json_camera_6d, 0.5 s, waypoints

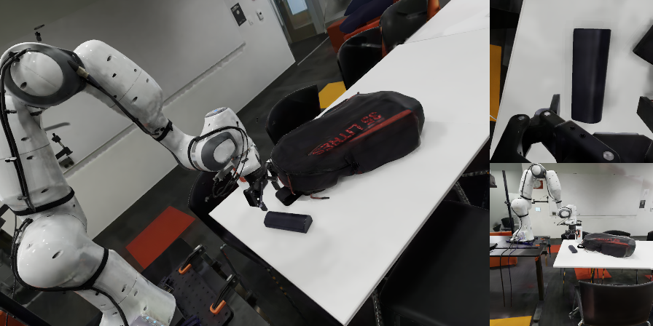R 89 121 919, 48 76 44, 52 -65 55, 83. Camera 659, -48 -76 -44
{"arm": {"position": [0.089, 0.121, 0.919], "rotation": [-0.706, 0.031, 0.707, 0.523, -0.650, 0.551], "gripper": 0.083}}

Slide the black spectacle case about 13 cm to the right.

{"done": true}
